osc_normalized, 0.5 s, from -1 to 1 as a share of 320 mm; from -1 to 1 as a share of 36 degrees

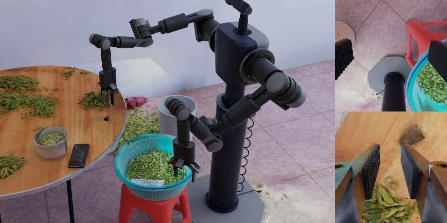R 631 -182 80, 1 1 -100, 91 42 2, 23. L 453 418 30, -5 2 -100, 66 -75 -5, 75. Camera 919 1472 1157, -29 -77 -56, -94 35 0

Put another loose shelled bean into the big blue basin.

[0.069, -0.170, -0.140, -0.007, 0.006, 0.009, 0.35, 0.000, 0.000, 0.000, 0.000, 0.000, 0.000, -1.00]
